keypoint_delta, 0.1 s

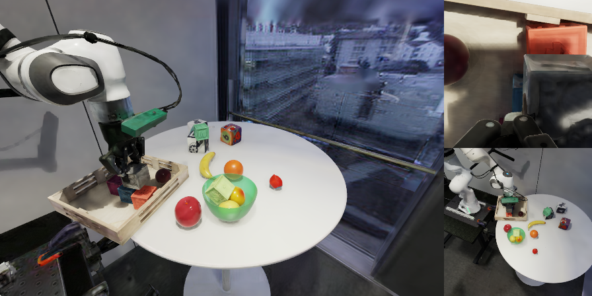R -259 321 434, 3 100 -3, -27 -2 -96, 45. Camera 429, 0 48 88, 100 1 0

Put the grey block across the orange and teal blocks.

R495523501488499468509502545
